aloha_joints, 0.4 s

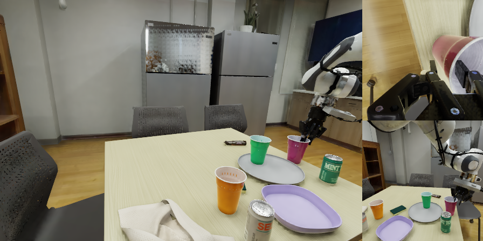R joints -41 54 1 -73 13 120 -35, 579 -424 103, 6 25 -97, 24 94 25, 32. Camera 94 444 403, 88 -39 -26, -40 -92 3
[-0.718, 0.940, 0.024, -1.270, 0.227, 2.090, -0.605, 0.36]

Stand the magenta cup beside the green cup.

[-0.755, 0.975, 0.052, -1.228, 0.273, 2.044, -0.639, 0.08]
